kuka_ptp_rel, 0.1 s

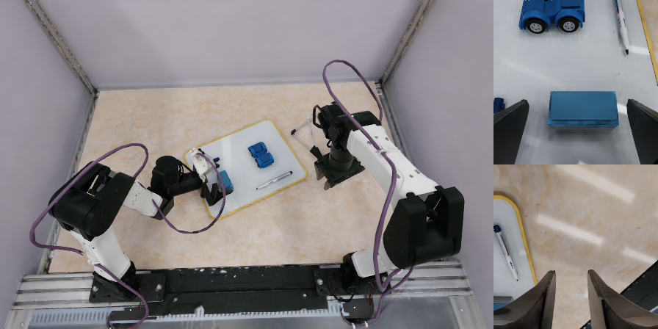R joints 11 86 70 -72 10 77, 249 -251 132, 6 -15 -99, -91 -42 1, 32. L joints -25 105 28 59 39 13, 311 51 52, 40 -88 -25, -91 -41 -2, 94. Camera -115 -33 874, 50 0 -87, -3 -100 -2

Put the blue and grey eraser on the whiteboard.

L: PTP_REL {A1 1.73, A2 -5.29, A3 -1.01, A4 -5.03, A5 1.77, A6 0.80}
L: GRIP(94.8)
